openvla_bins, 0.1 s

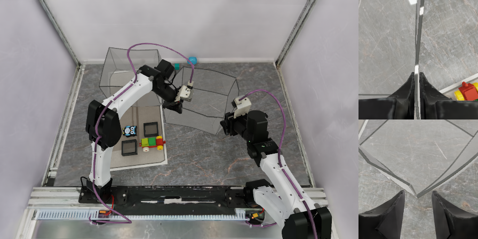R 196 4 920, -39 -50 77, 91 -32 26, 38. L 6 -39 964, 70 53 48, -30 83 -47, 4. Camera 966, -1 -49 -87

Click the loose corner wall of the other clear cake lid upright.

125 128 128 128 125 126 115 132 131 127 126 131 129 0
